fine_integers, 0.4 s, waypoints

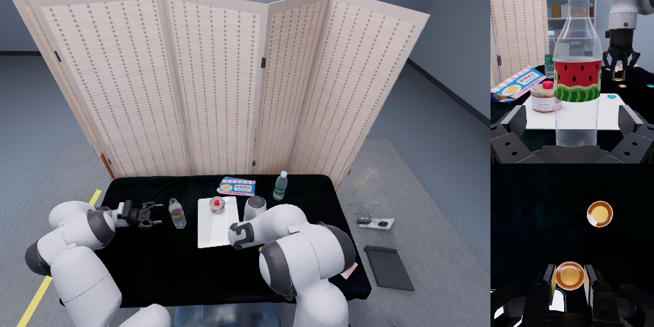R 470 -88 61, 1 2 -100, -99 -14 -1, 26. L 545 362 122, 20 -98 -3, -98 -20 0, 85. Camera -60 -49 1156, 69 1 -72, 5 -100 4
47020,-8844,6133,-23600,20433,159,2637,54509,36230,12177,13760,-11262,13411,8490

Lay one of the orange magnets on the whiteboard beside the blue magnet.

48201,-114,5160,-23690,20588,-14,1218,54502,36222,12178,13757,-11263,13405,8500
